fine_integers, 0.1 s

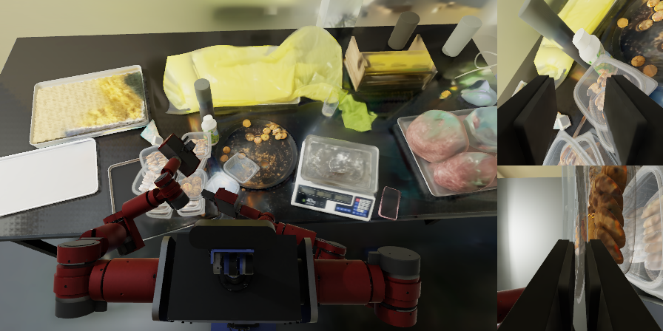R 374 151 175, 40 92 -4, -4 -3 -100, 6. L 542 215 295, 84 -12 -53, -47 -65 -60, 31. Camera -106 -25 1313, 47 0 -88, 1 -100 0
37388,15096,17485,-15800,3489,-3010,587,54189,21497,29496,-22455,11191,-13244,3089

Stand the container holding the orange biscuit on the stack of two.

37272,17122,15825,-16011,2958,-2852,0,54184,21511,29481,-22469,11181,-13237,2912
